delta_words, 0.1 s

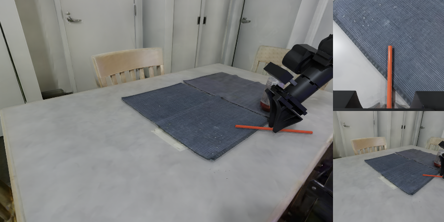R 336 293 479, -57 82 2, 5 1 100, 25. Camera 310, 2 47 88, 100 -4 0

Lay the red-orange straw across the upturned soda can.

R down 1 away 3 cw 1 tipright 1 open 1
